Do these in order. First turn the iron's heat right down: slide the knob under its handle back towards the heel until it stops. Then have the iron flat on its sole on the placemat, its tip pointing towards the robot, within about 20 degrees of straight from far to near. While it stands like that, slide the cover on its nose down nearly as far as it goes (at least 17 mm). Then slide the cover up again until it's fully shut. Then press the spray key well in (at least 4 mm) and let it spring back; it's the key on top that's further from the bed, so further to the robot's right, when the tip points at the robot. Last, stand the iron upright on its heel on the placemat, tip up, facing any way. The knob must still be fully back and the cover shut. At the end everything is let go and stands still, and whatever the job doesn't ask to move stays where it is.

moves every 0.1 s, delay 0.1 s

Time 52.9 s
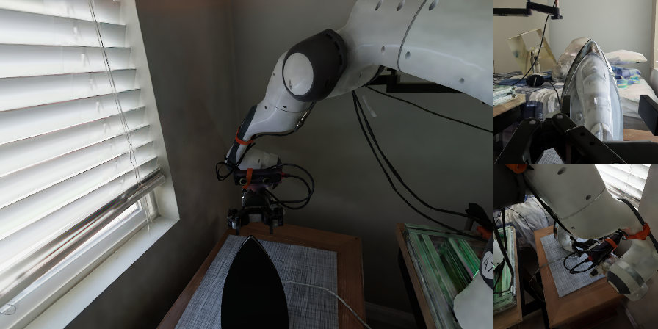C523 R495584354494480402400501506070e538506369

R500484501
R501491498
R502494497
R502494497
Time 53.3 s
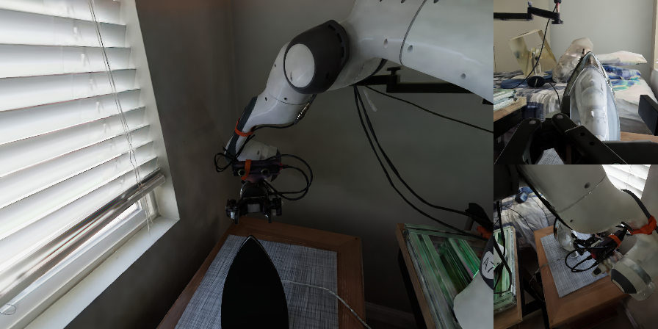C523 R494582355495481402400501505070e538503369

R501494497
R501495498
R500497498
R499498499
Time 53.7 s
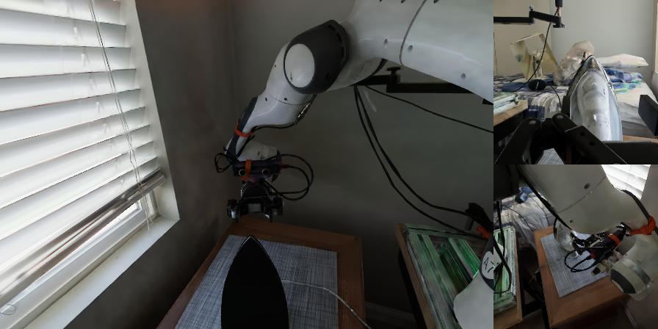C523 R495581355495479402400501504070e538503369

hold
hold
hold
hold
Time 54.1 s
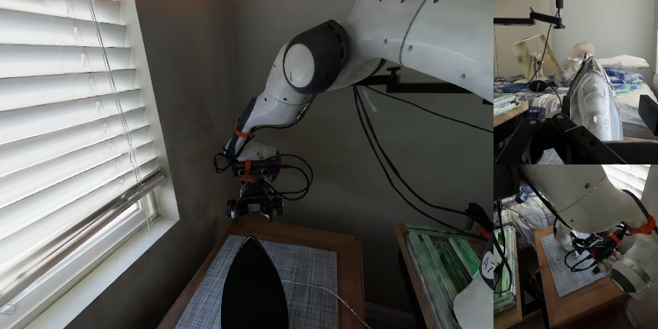C523 R495581355496479402400501504070e538503369

hold
hold
hold
hold
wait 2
